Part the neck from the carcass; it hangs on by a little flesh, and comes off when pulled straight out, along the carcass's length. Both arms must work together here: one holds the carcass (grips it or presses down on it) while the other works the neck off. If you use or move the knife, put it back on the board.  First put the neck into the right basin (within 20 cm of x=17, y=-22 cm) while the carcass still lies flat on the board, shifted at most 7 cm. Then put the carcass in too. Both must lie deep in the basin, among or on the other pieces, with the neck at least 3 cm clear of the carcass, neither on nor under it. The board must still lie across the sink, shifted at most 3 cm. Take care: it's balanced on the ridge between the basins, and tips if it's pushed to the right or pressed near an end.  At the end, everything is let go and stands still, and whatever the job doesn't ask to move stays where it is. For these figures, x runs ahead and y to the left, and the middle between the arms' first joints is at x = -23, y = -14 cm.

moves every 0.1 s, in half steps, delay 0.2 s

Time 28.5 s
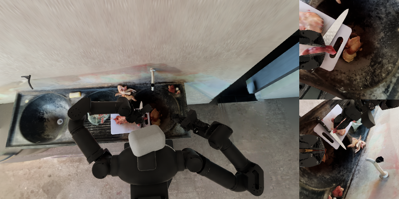C571 R535759307441564549572514568000e620717210 L482796308523597511552498415014e398698293

R532482504505500497500 L530498504
R533482506505500497500 L528500503502504499490
R532484504 L530498502501504498490
R528486505 L526498504501504498490
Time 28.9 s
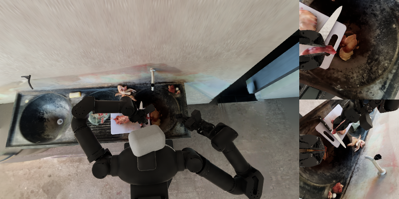C571 R540756307441564549571513569000e618718206 L488796309524596511549498413014e402698296

R528486505505502497500 L524498506502504499490
R530484502e491518488 L528500505502504499490
R532484502e491518488 L530498502502506499490
R530482504506500498500 L530498502
